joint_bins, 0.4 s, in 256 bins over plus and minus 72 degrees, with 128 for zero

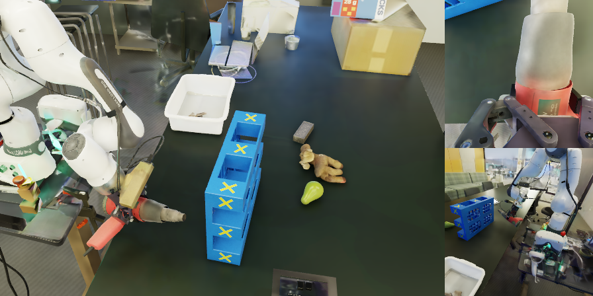R joints -33 15 13 -147 68 162 109, 431 -141 128, 30 25 -92, -20 -93 -32, 71. Camera 804 -922 1062, -12 76 -64, 99 15 0

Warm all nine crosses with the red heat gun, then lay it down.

143 131 123 130 99 123 153 87
